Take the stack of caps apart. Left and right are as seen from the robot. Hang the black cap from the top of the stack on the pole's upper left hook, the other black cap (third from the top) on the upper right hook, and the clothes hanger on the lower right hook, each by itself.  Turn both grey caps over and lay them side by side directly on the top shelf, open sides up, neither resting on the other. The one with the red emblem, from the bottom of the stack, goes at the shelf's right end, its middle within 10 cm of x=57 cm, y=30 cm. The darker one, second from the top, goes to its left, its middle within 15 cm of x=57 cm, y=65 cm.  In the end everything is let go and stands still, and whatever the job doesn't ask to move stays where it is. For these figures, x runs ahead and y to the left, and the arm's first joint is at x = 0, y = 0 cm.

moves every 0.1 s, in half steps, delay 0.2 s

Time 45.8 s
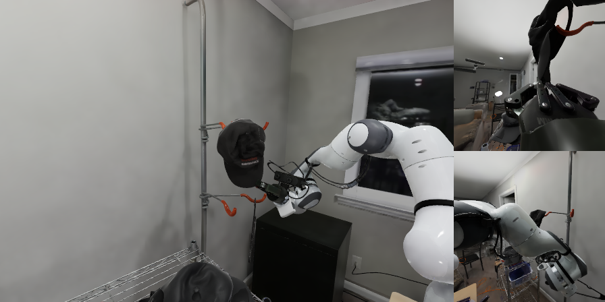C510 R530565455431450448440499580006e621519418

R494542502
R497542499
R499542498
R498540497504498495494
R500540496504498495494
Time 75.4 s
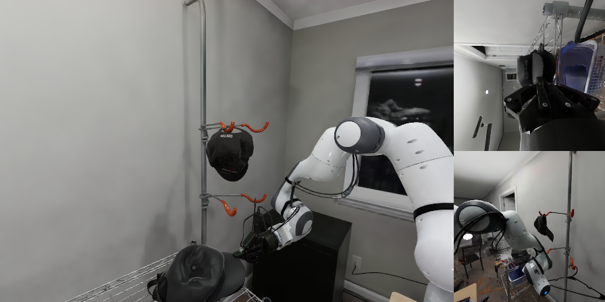C510 R511626428414511451509599507007e605516411

R529496515
R518496510
R507496503
R499496498
R495496496
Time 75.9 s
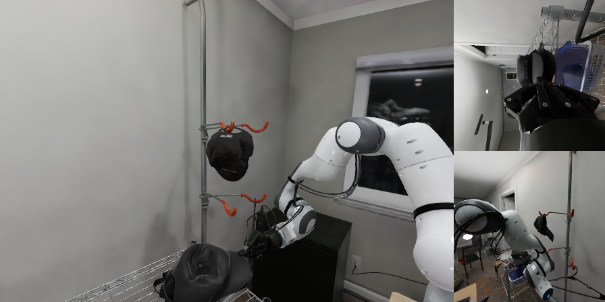C510 R516626431414511450509599506007e607516412

R495496496
R494498494
R495498496
R495498496
R495498496
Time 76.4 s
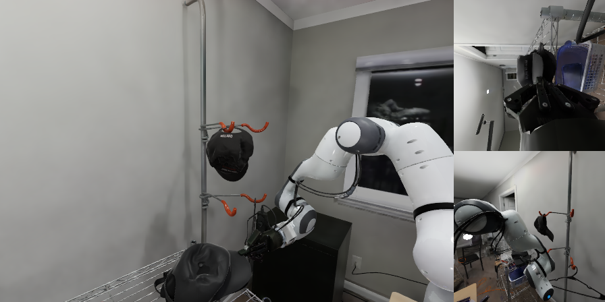C510 R515626431414511450510599505007e607516412

R495498496
R497498495
R497498495
R498500497
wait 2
R499472498489500512493
R499444498477498524493
R501414502470500531493
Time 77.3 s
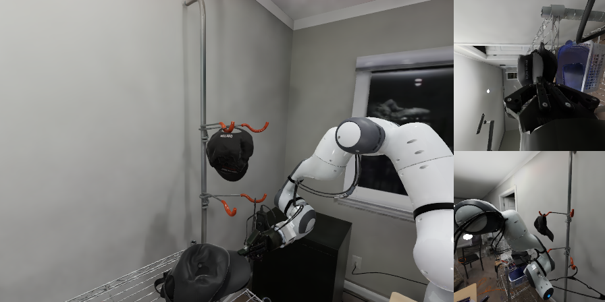C510 R515625430414510449509599505007e607516412

R503396512468502535493
R499386513468504535494
R490380511471506536494
R472396490485508529494
R458414468496508524494
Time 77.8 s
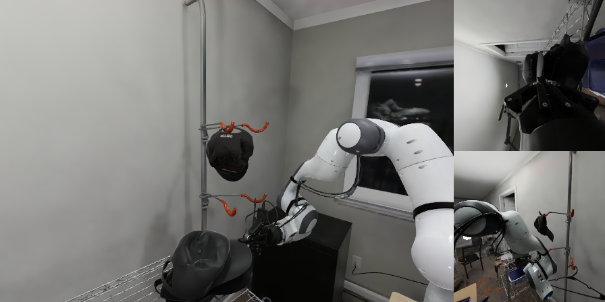C510 R515609427417486446491599488006e609517413

R449438447510510515494
R447452432518512510494
R449466428525514505494
R449476428529514500494
R449480428531514499494
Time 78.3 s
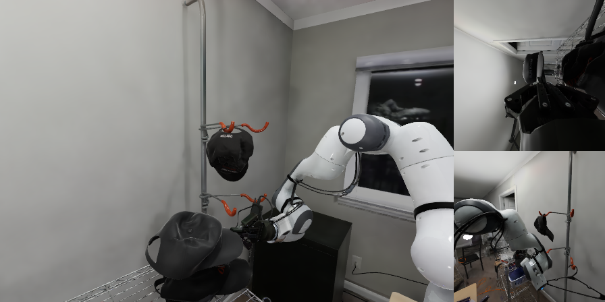C510 R505596417420473446477596487006e607514409

R449482433532516498494
R449484433532516498494
R451486432532516498494
R451486432532514498494
R452486433532514498494
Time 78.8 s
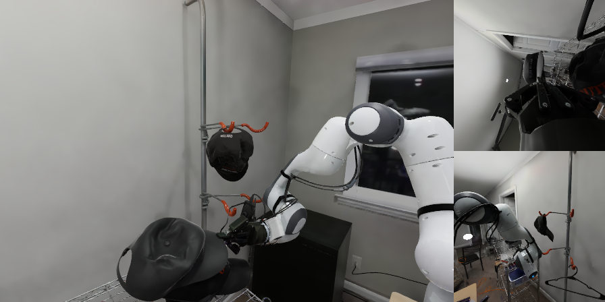C510 R494593402419480445475597502006e604507400

R451486434533514500494
R452486436533516500494
R452486436533516500494
R453486435532514498494
R454486437532514498494
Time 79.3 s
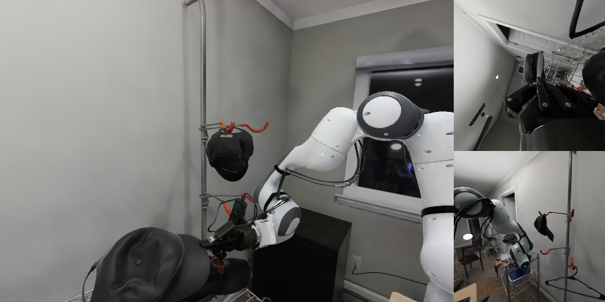C510 R483591387417488445474595519006e601502390

R454486437532514498494
R453488438532514501494
R454488439532514501494
R472492464558514520494
R486496490585512540494
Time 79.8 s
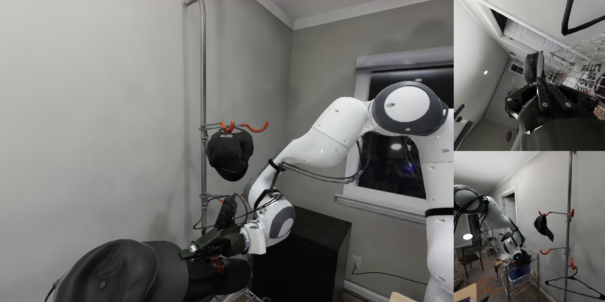C510 R473588371416496446473590535006e600499381

R497498514604512554494
R502500525611512562494
R503502527615512564494
R502500522616512566494
R502498518617510567494
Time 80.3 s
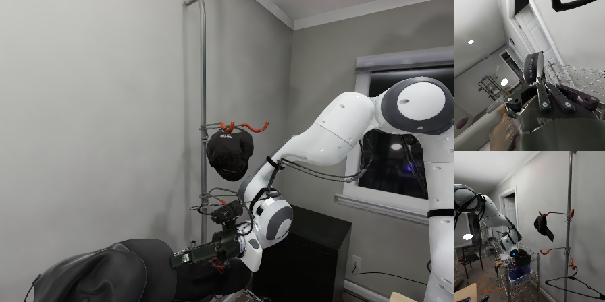C510 R471588368415499447451542577006e600497377

R503496515617510567494
R504496517617510567494
R502494518617510567494
R482506502592506547494
R460520486568504525494
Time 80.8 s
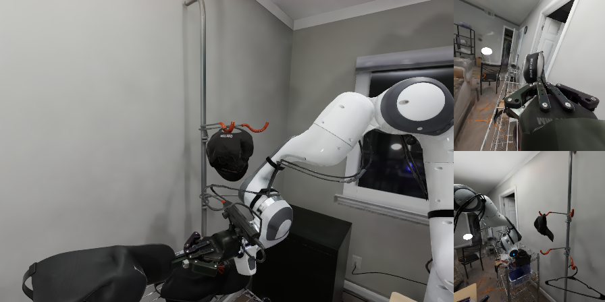C510 R471589368415499447451466580006e599498377

R442530476550504508494
R426538469542504502494
R416546469538504499494
R415552472534504497494
R413556473534504497494
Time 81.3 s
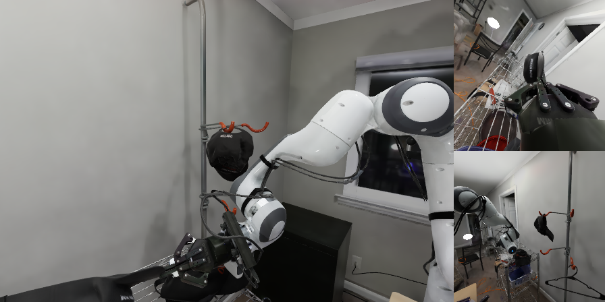C510 R463593360416509446456429556006e595499375

R412556474534506497494
R413554475534506497494
R418552479531506497494
R425548484528506496494
R435544492524506496494
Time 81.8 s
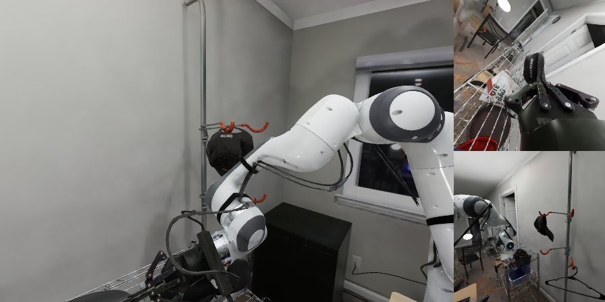C510 R450601351418522447454421539006e586504374

R445538500521506499494
R457532507516506499494
R468532516512508500494
R477532520509508499494
R484532522506508498494
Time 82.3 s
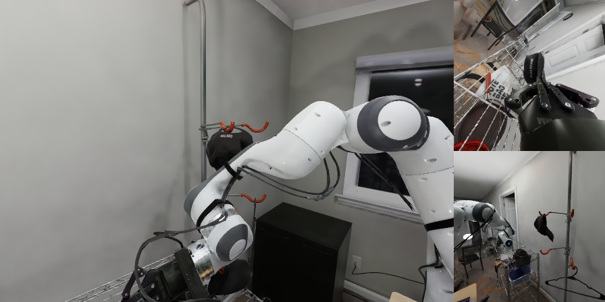C510 R442606346419528449453417530006e579509373

R486532523506508498494
R486530523506508498494
R487528520506508498494
R487526520506508498494
R489520519506508498494
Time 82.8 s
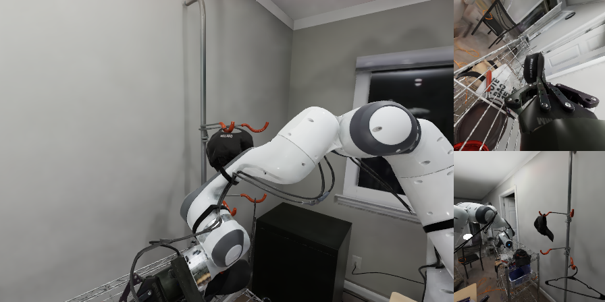C510 R441611346419529449452417529006e576511374

R490514521506508498494
R490510521506508498494
R491508523506508498494
R491508523504508500494
R492510522504508500494
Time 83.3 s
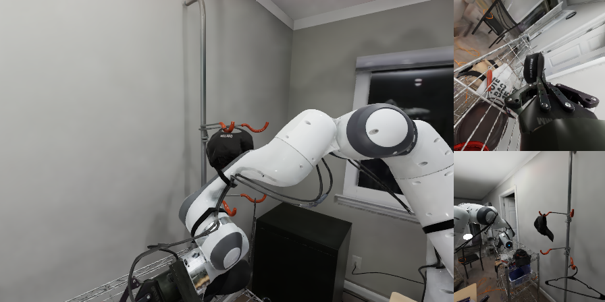C510 R441612346419529449452417529006e575512374

R495508518504508500494
R496506512
R497506507
R499504506
R500504504
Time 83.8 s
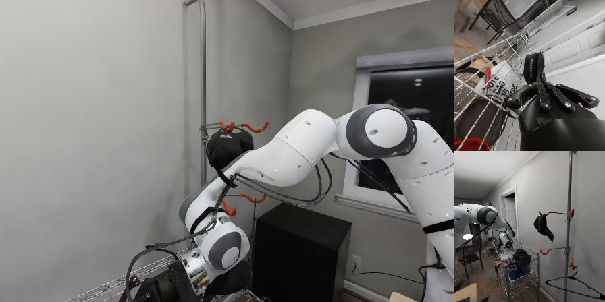C510 R440612348417530452453416529006e575512374

R500504504
R500504504
R500504504
R499504503
R499504503
R501504502
R501504502
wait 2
R501504502500500500536
R501504502500500500536
R500502500500498500534
R499492491498496501525
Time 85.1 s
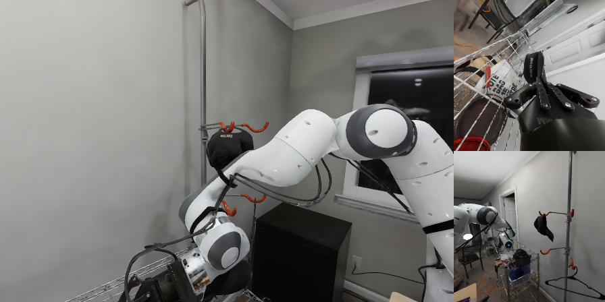C510 R440614349417531454453417529016e575513374

R499486487499496503516
R500484488499496503507
R502488489
R505490492
R506492494
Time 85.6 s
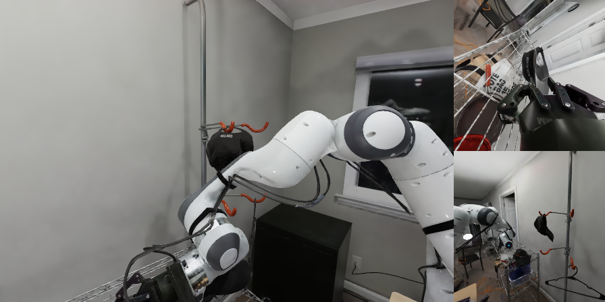C510 R439614349417531454453417529042e574513374

R505492497
R506492498
R506494498
R504494500
R530486514
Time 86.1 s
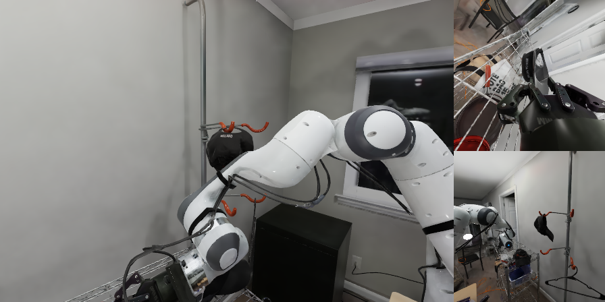C510 R439614348417531453453416528042e575513374

R554476529
R566472536
R580472543501502497500
R589474545
R586480537502502496500
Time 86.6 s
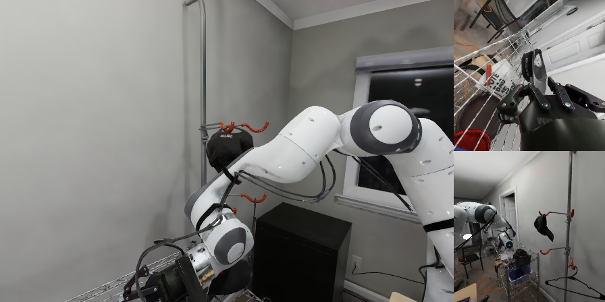C510 R444611352417530453454416528042e579509374

R588486541505502497500
R590490544509504496500
R594492549509504496500
R595492551512504497480
R596492553513504499480
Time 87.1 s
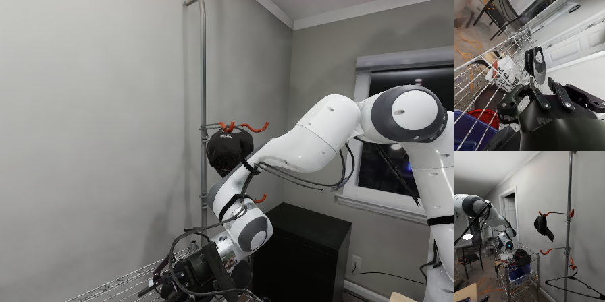C510 R458609360417534456452416525042e589502373

R596492553514504500483
R594492554513504501493
R592494555513506501500
R590494554513506501500
R588496555516506502500
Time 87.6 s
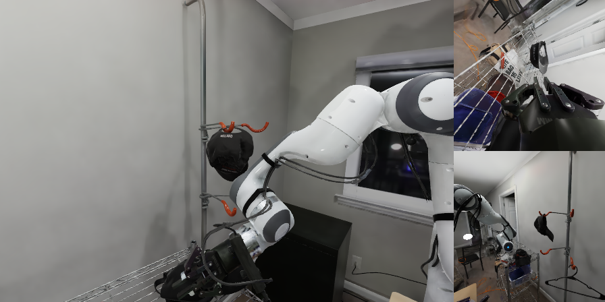C510 R476609372416539461451415521021e600495369

R587496553516506502500
R585496555516506502500
R583496558514506500500
R581498560514506503500
R580498561514506503500
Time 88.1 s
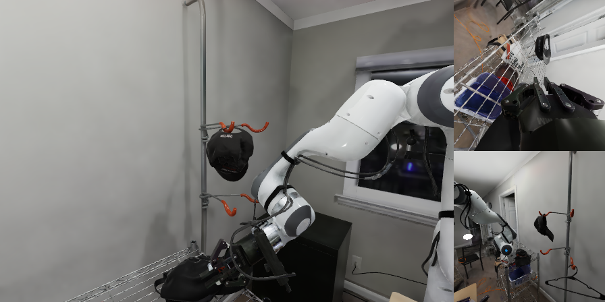C510 R492611382416543469450415516021e609492365

R578502562514506503500
R576504563516506502500
R574504564516508502500
R573504565516508502500
R571504566516508502500
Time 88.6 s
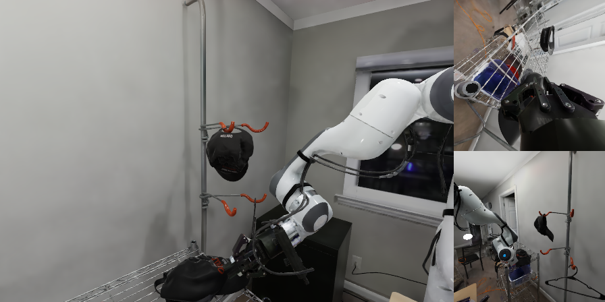C510 R506614394415547476450414512021e615490363

R569504567516508502500
R569506567516508502500
R569506567517508501500
R564506563516508502500
R546502549514506503500
